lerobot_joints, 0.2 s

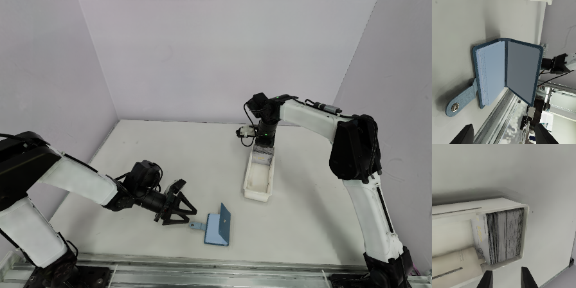R joints 32 133 122 -61 18 -48, 475 -169 118, 41 -10 -90, 88 -21 43, 23. L joints -38 93 27 22 49 -55, 171 101 72, -11 -88 -46, -4 -46 89, 55. Camera -183 19 664, 76 0 -65, 2 -100 2
{"right_j1.pos": 31.6, "right_j2.pos": 132.7, "right_j3.pos": 121.7, "right_j4.pos": -60.9, "right_j5.pos": 17.7, "right_j6.pos": -48.2, "right_grip.pos": 24, "left_j1.pos": -38.1, "left_j2.pos": 92.9, "left_j3.pos": 27.2, "left_j4.pos": 21.7, "left_j5.pos": 49.3, "left_j6.pos": -55.3, "left_grip.pos": 58}

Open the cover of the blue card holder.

{"right_j1.pos": 31.6, "right_j2.pos": 132.7, "right_j3.pos": 121.7, "right_j4.pos": -60.9, "right_j5.pos": 17.7, "right_j6.pos": -48.2, "right_grip.pos": 25, "left_j1.pos": -41.4, "left_j2.pos": 96.4, "left_j3.pos": 26.8, "left_j4.pos": 29.0, "left_j5.pos": 44.1, "left_j6.pos": -60.2, "left_grip.pos": 59}
